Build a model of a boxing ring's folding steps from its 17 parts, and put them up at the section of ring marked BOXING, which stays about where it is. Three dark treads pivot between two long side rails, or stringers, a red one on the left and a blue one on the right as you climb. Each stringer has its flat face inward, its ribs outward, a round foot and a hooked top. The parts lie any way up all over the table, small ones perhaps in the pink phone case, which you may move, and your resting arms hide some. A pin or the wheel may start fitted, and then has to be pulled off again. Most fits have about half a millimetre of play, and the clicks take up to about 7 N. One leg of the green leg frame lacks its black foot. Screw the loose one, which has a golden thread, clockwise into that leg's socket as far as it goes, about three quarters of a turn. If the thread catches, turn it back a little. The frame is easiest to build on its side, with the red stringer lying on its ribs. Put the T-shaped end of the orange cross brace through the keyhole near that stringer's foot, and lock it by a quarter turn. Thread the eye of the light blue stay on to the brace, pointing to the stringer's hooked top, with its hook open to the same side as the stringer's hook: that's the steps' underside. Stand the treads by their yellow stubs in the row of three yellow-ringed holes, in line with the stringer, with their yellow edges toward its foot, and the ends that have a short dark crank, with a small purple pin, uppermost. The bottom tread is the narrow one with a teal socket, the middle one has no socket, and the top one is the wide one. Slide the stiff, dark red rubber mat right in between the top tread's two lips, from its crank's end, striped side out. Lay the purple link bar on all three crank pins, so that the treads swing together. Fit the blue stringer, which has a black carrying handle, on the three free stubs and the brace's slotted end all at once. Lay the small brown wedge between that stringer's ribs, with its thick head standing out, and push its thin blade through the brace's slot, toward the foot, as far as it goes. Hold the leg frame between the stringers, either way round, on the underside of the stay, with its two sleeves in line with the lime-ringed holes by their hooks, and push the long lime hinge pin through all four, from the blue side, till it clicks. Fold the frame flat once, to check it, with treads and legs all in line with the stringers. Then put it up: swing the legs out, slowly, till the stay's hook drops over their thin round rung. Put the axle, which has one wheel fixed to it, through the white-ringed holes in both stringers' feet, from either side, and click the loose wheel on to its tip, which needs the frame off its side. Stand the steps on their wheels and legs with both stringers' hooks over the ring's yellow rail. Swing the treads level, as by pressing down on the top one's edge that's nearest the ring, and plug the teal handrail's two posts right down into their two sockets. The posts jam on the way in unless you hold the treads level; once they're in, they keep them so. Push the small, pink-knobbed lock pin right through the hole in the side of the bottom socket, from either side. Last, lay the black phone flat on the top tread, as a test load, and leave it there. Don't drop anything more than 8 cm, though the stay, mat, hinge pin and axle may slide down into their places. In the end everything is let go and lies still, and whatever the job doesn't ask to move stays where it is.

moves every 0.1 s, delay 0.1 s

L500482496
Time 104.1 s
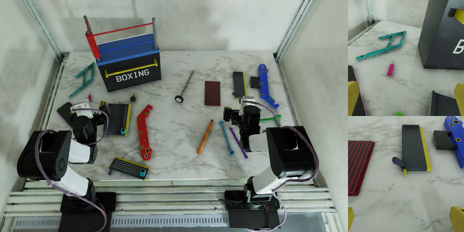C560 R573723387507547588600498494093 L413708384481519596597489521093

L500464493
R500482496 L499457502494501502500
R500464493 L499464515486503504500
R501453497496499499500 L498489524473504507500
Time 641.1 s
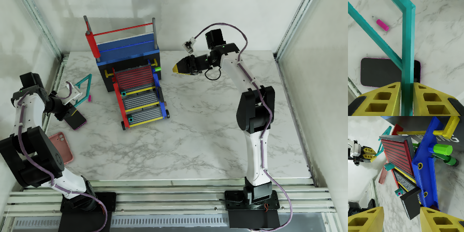C560 R501683406408540500533576555034 L399704376520587545571518432010

R504477429495493498500 L564466482531530505490
R500473430497492499500 L573466492531536504490
R496468431500491500500 L575465498531538503490
R492474436504490495500 L576462504531538501490
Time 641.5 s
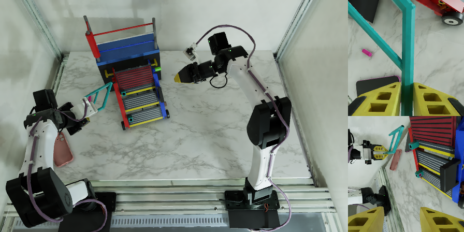C560 R502670383410542493531576558034 L419701364529578555548538421010

R491483440506489489500 L578461505530538500490
R494498460503492489500 L580458502529538497490
R500507478500496491500 L582456500528539496490
R505511492499499494500 L576456497526535494490
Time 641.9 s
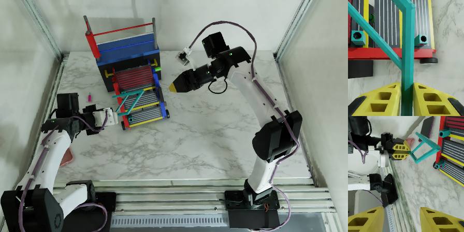C560 R497661367413547487527569567034 L442698362548569554516554417010

R505509496498500496500 L570457494524532493490
R504507496498500497500 L546463497519522492490
R504506496498500497500 L527468501514513493490
R503506497 L513472503511508493490
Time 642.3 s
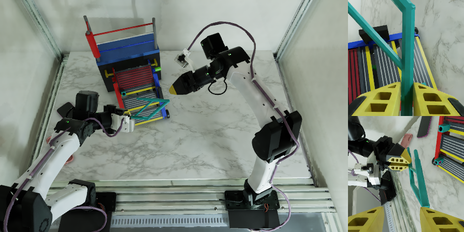C560 R498663366414550487529568567034 L460693359563561547494565424010

R502504497 L510475503509506494490
R501503498 L510475503509506494490
R501502498 L510476502508506494490
R501502499 L509477502508505494490
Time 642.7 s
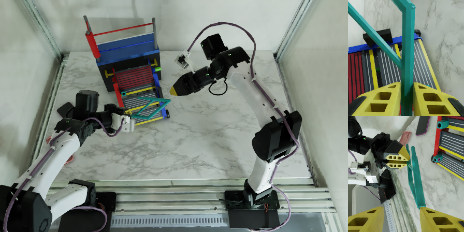C560 R498663366415551487530568567034 L461692359565559548493567426010

R501502499 L507480501506504495490
L504483501505503497490
L502487501504501498490
L500490502503500499490
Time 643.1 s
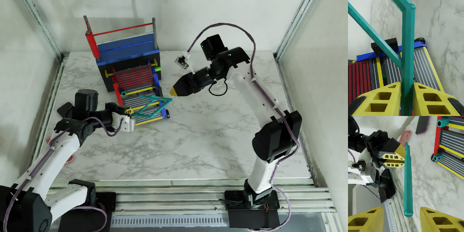C560 R499664365415551486531568566034 L463689359569555547493570429010

L499494502
L499497502
hold
hold
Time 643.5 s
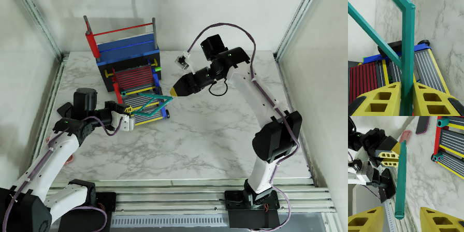C560 R499664365415551486530568566034 L463687360570553548494572431010

L499502500
L499502500
L499502500
L499502500
L499502500
L499502500
L499502500
L499502500
R491503497500501500500 L499502500
R485507495501503499500
R483505497502503499500
R480502501504502500500
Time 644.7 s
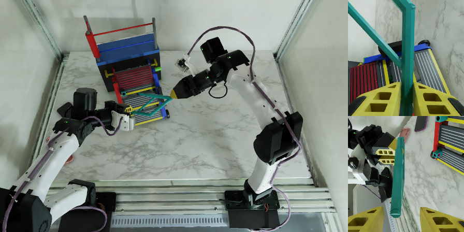C560 R498667363416552486532569564034 L463686360570553548494572431010

R481500506504502501500
R483503507503502501500
R485503506503502501500
R485502505503502501500
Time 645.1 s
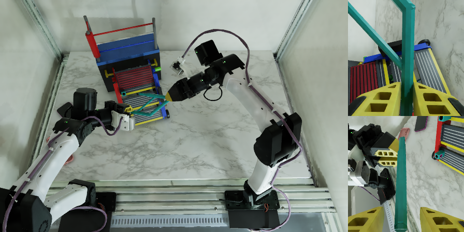C560 R495668363416553487533569565034 L463687360570553548494572431010

R485503505503502501500
R485501505503501501500
R485501505503501501500
R486500505503501502500
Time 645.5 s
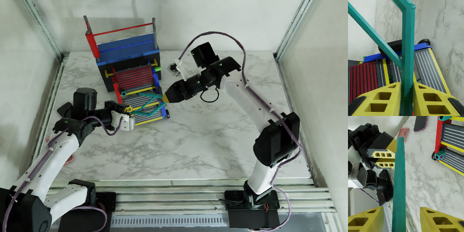C560 R492669362416553487534568565034 L463687360570553549494572431010

R488500505503501501500
R490500505
R492499505503501501500
R492499505503501501500
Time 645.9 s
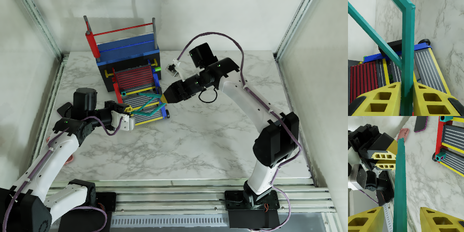C560 R491670362416553488534568565034 L463687360570553549494572431010

R492499505502501501467
R493499504502501501467
R496500504501501501487
R496500504501501501490
